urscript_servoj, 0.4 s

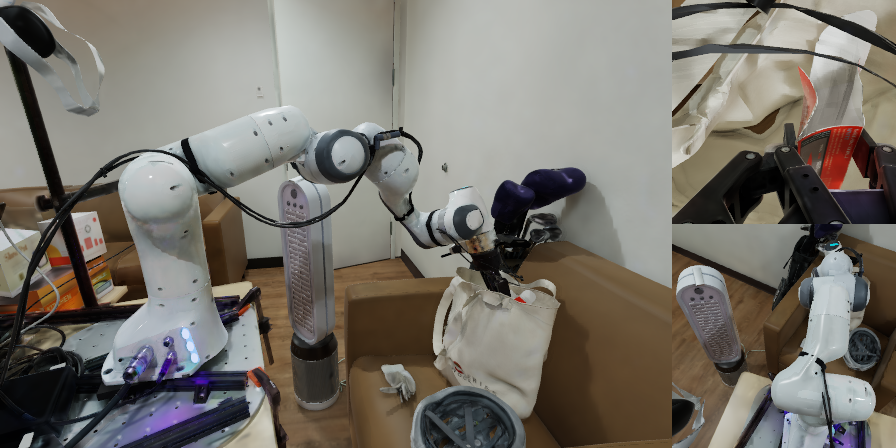R joints 9 72 -9 -61 -21 143 -136, 804 -10 56, 24 -33 -91, -39 -89 22, 42. Camera 118 -638 563, 29 91 -30, 95 -32 -4
servoj([0.1605, 1.2580, -0.1610, -1.0579, -0.3585, 2.4889, -2.3787])
rq_move(132)

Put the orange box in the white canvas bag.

servoj([0.1584, 1.3417, -0.1703, -0.9723, -0.3667, 2.5008, -2.3785])
rq_move(245)
